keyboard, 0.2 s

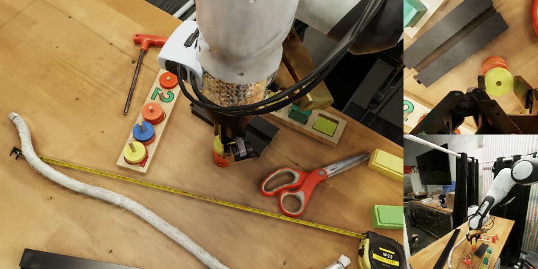R 36 489 241, 0 100 1, 27 1 -96, 35. Camera 555, 0 89 46, 100 0 0

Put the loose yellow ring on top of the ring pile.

> f1 x35
